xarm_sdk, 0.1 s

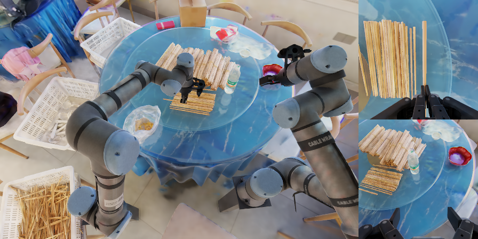R 370 -450 417, 47 2 -88, -2 -100 -3, 88. L 485 -91 170, 0 0 -100, -95 30 0, 5. Camera -139 -17 1063, 50 -3 -87, -9 -100 -2
right.set_servo_cartesian([369.5, -450.4, 416.7, -178.3, -28.2, -1.7])
right.set_gripper_position(850)
left.set_servo_cartesian([485.0, -90.5, 170.1, 180.0, 0.0, -107.5])
left.set_gripper_position(44)

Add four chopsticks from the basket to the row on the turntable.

left.set_servo_cartesian([488.5, -119.8, 83.1, 180.0, 0.0, -107.5])
left.set_gripper_position(2)
